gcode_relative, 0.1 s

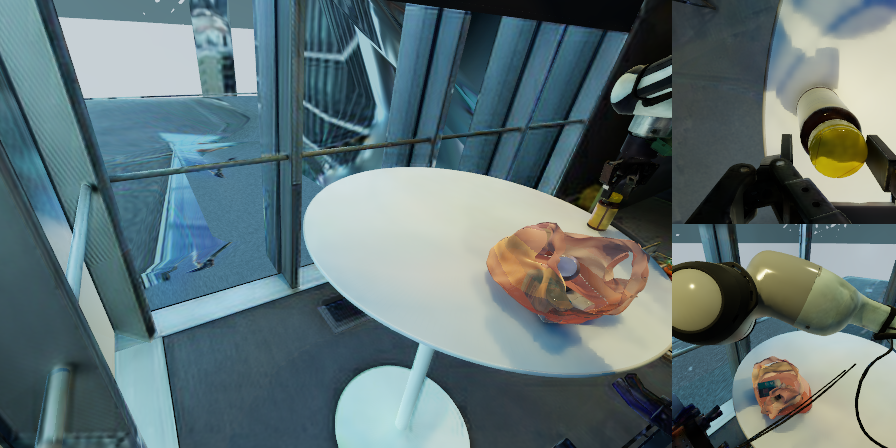R 595 -502 105, 0 0 -100, 31 95 0, 56. Camera 226 562 449, 76 -41 -51, -44 -89 6

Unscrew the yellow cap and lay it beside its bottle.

G91 G1 X0.0 Y0.0 Z0.0 A0.0 B0.0 C0.0 S55.8
